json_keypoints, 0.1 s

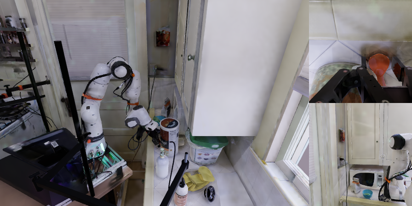R 365 -270 14, 29 -34 -89, 70 71 -5, 46. Camera -361 -999 892, 60 65 -46, 73 -68 0
{"arm": {"points": [329.8, -228.3, 121.0, 341.9, -293.3, 15.5, 388.1, -246.0, 12.5]}}

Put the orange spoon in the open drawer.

{"arm": {"points": [329.8, -228.2, 121.0, 343.3, -291.7, 15.4, 386.7, -247.5, 12.6]}}
